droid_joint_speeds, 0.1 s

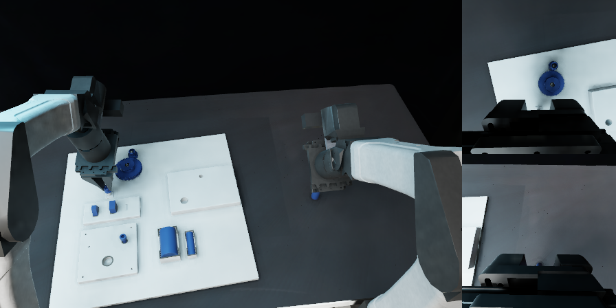R joints -1 88 44 -12 0 0, 330 -256 37, 56 -1 -83, -2 -100 -1, 13. L joints -8 117 87 -44 -1 0, 400 193 39, 26 -3 -97, -14 -99 -1, 10. Camera -115 0 707, 64 -10 -76, -15 -99 0

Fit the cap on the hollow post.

[0.00, 0.00, 0.00, 0.00, 0.00, 0.00, 1.00, 0.00, 0.00, 0.00, 0.00, 0.00, 0.00, 1.00]
